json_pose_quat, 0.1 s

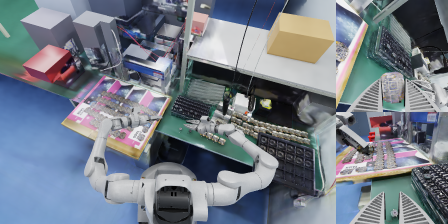R 576 -116 132, 41 79 -45, 87 -49 -8, 27. L 589 101 176, 44 -78 -44, -19 -56 81, 45. Camera -145 30 1332, 57 0 -82, 3 -100 2
{"right": {"position": [0.576, -0.116, 0.132], "rotation": [0.294, -0.747, -0.410, -0.433], "gripper": 0.027}, "left": {"position": [0.589, 0.101, 0.176], "rotation": [0.467, 0.850, 0.023, 0.243], "gripper": 0.045}}

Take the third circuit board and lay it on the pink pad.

{"right": {"position": [0.574, -0.128, 0.115], "rotation": [0.245, -0.795, -0.399, -0.385], "gripper": 0.030}, "left": {"position": [0.579, 0.139, 0.171], "rotation": [0.382, 0.884, -0.024, 0.267], "gripper": 0.033}}
